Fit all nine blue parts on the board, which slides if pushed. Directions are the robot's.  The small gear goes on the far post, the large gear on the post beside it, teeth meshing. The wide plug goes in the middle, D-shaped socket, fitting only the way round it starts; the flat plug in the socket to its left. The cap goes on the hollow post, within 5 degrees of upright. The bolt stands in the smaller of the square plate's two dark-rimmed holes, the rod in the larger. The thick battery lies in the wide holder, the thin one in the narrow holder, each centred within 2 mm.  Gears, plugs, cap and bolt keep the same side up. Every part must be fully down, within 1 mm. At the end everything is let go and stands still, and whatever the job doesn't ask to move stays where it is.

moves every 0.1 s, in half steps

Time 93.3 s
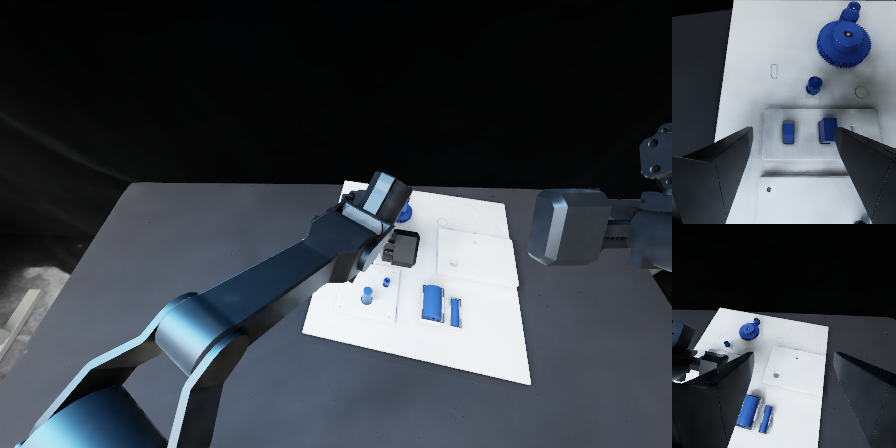C554 R561562300499562578600501501061 L508622327511581557598501479062

L504492501
L504494501
L504490501
L502494500
hold
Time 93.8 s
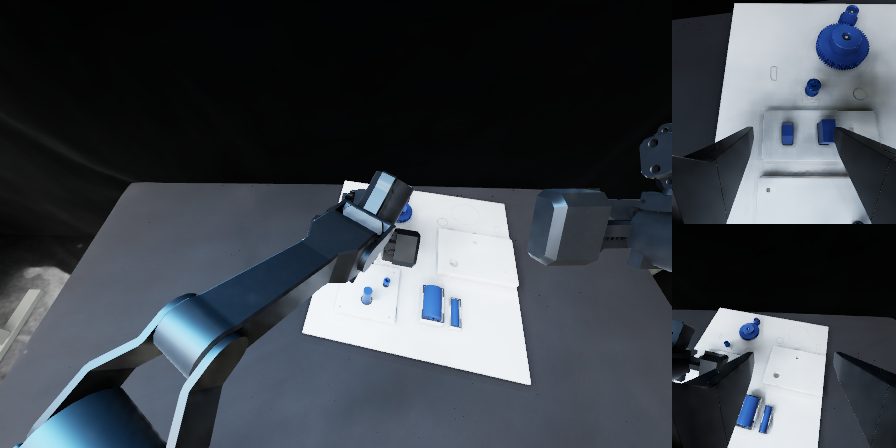C554 R561562300499562578600501501061 L509621328512581558598501479062

hold
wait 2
L491492502
L470470505502498499500
L440438509505496495500
L409410509507494496500
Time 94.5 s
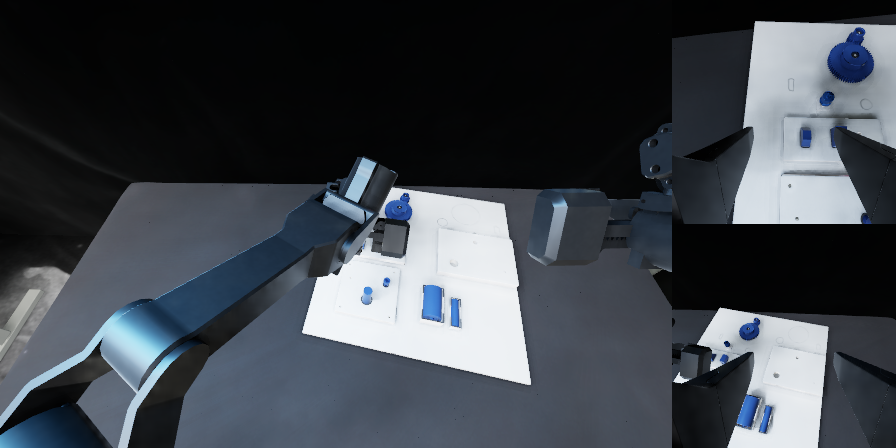C554 R561562300499562578600501501061 L501613329512579560598499481062

L387388500510492494500
L367378487512490495500
L357374470514490495500
L357378454513492497500
L361388436515492497500
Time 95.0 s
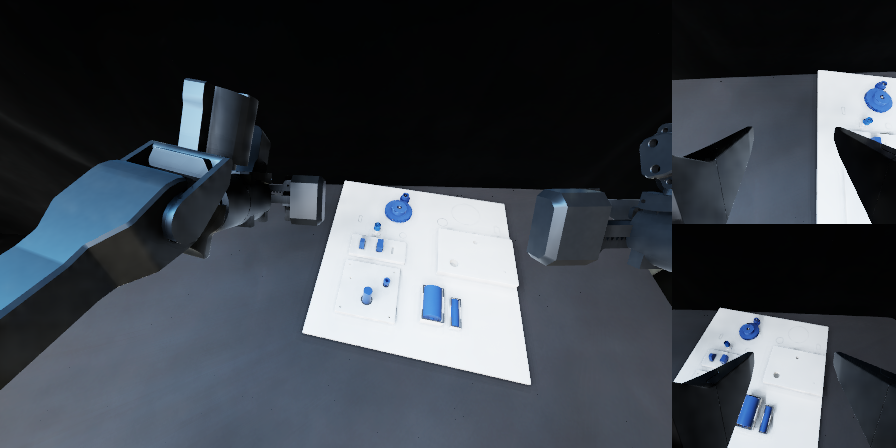C554 R561562300499562578600501501061 L467581323510571570599497489062

L372400425516490500500
L390416418516490502500
L410430419514492501500
L429450428512492503500
L450466443510494502500
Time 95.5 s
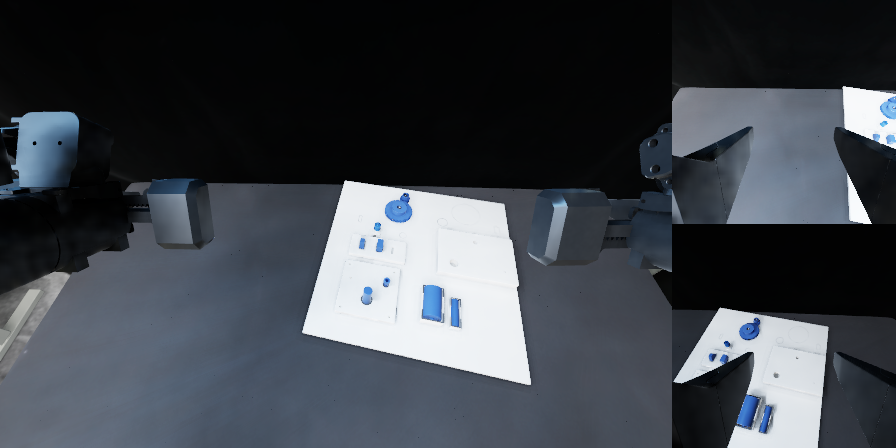C554 R561562300499562578600501501061 L443562305504561579600499496062

L471482464506498501500
L489494485
hold
hold
hold
